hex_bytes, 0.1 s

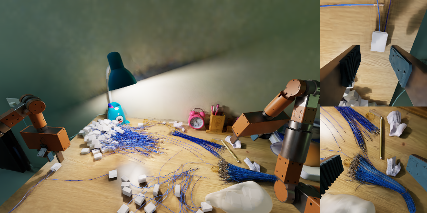R 348 417 498, -8 93 37, 98 1 19, 88. L -463 522 489, 1 100 1, -99 1 11, 39. Base. Camera 574, 0 47 88, 100 0 0

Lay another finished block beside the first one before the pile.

8008008008008008000007E77F48097FE809795A3E800800800
